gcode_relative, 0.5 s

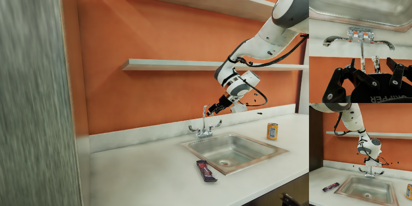R 715 -243 176, 69 17 -71, -23 97 0, 84. Camera -54 463 398, 92 -36 -14, -37 -93 -3

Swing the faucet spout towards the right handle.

G91 G1 X12.1 Y-46.4 Z-0.3 A-0.1 B-0.3 C9.4 S83.8
